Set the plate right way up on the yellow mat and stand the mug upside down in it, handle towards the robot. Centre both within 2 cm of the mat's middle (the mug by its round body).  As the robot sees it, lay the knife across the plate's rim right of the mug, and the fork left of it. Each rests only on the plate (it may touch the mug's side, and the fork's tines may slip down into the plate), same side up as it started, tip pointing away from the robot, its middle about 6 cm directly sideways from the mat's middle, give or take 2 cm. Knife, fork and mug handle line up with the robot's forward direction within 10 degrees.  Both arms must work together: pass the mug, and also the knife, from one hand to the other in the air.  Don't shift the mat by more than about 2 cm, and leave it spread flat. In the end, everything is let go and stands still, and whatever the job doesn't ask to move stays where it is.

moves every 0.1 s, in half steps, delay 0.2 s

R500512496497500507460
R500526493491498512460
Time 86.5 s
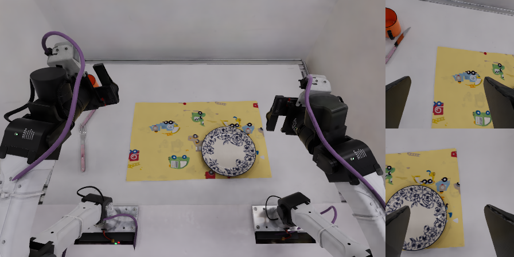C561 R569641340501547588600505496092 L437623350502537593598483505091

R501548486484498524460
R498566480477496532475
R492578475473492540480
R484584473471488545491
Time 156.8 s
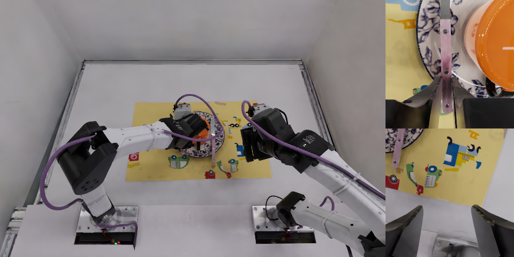C561 R551673326486582555597499525059 L491700346496582557600501505012

L515532491490498503490
L511534491491498505490
L509534492491498505490
L509530492493498504490
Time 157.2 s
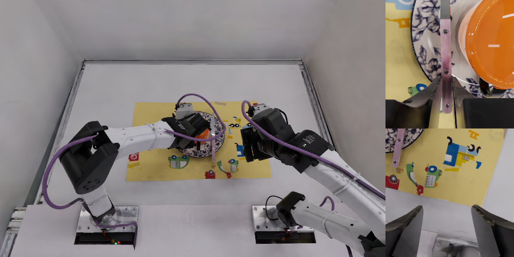C561 R551673326486582555597499525059 L494701346496582557600500506012

L510530494495498503490
L509532495495500503490
L505530497
L505526497
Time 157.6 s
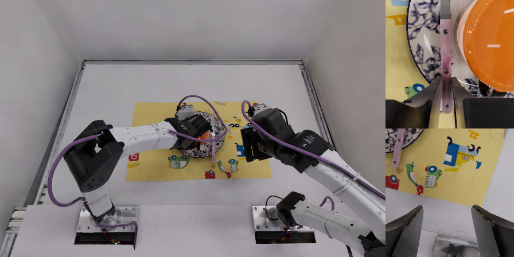C561 R551673326486582555597499525059 L494702345495583556600501507012

L506524499
L506524499
L506524499497500502514
L506524499497500502510
L506520499496500500509
L506510499
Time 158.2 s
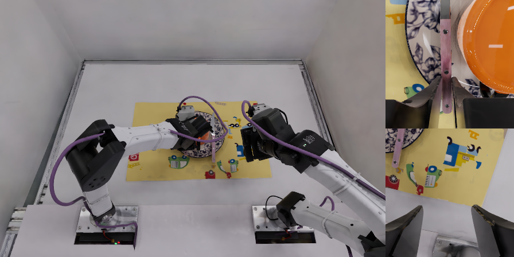C561 R551673326486582555597499525059 L494704345494583555600502507023

L506502499
L507498500
L504498500
hold
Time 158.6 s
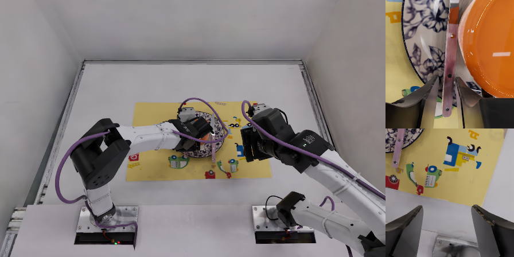C561 R551673326486582555597499525059 L494706345494584554600503507022

hold
hold
hold
hold
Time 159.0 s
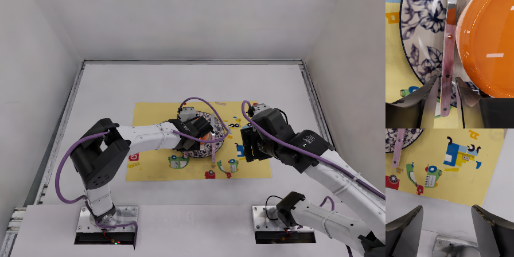C561 R551673326486582555597499525059 L495705345495584554600502507022

hold
hold
L499486494
L499472487
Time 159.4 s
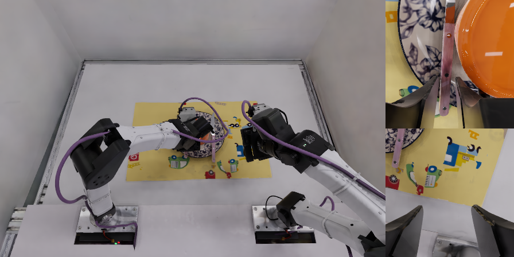C561 R551673326486582555597499525059 L495706345495584554600502507022

L491458482
L482448478
L456438477503500501538
L433434477503498501538
L437454480501498502527
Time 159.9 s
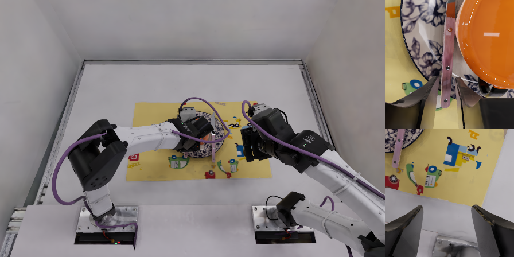C561 R551673326486582555597499525059 L495701343495584554600501506032

L417468475497500507500
L406480475495502510500
L406486472493504511500
L406474472495504510500
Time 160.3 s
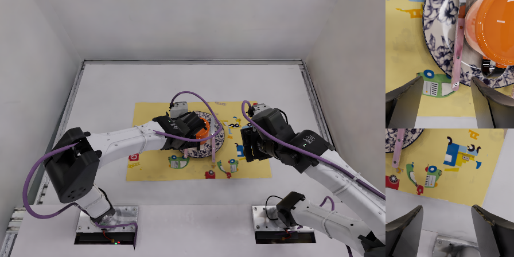C561 R551673326486582555597499525059 L488693342498583556600497508060

L416474473496506509500
L426486474495506510500
L430492472493506511500
L438496474493506511500
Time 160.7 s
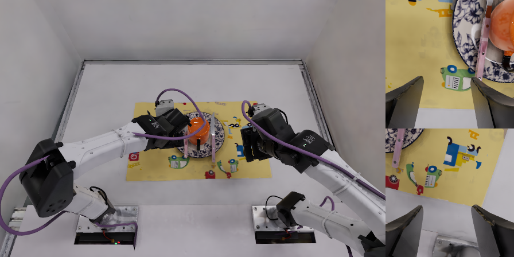C561 R551673326486582555597499525059 L477687340498582557600497509060

L442500474493506511500
L451502476495506510500
L457504479493506509500
L460506480493506509500
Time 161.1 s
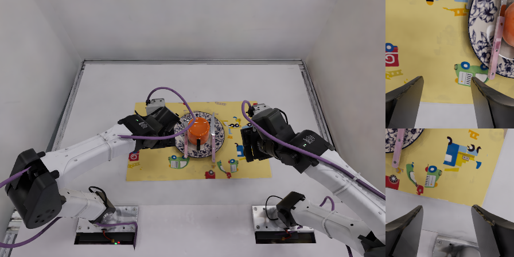C561 R551673326486582555597499525059 L472684339497582556600497509060

L460508480493504509500
L460506480493504509500
L467508480493504509500
L465508481493504509500
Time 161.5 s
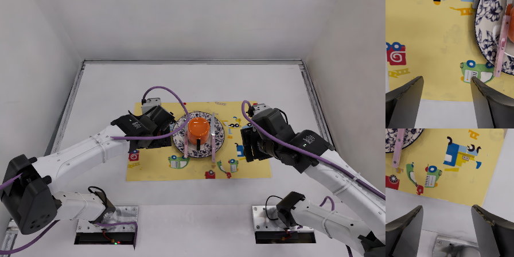C561 R551673326486582555597499525059 L469682339497583556600498508060

L467510480493504509500
L469510484495504508500
L474512483495504508500
L476514484495504508500
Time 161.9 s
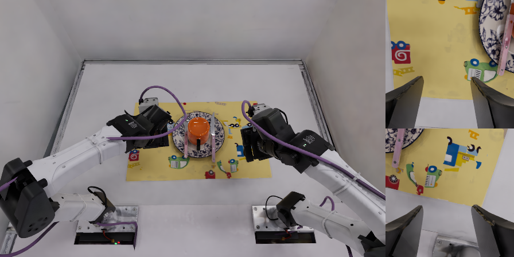C561 R551673326486582555597499525059 L467682338497583556600498508060

L479516485493504509500
L479514485493504509500
L479514485495504508500
L483512487495502508500
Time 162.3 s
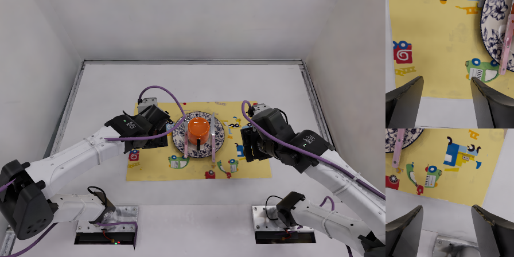C561 R551673326486582555597499525059 L466682338497583556600499508060

L488506491
L496502498
hold
hold
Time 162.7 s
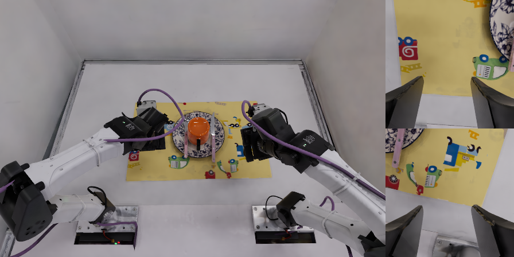C561 R551673326486582555597499525059 L464683336495584554600502506060

hold
hold
hold
hold
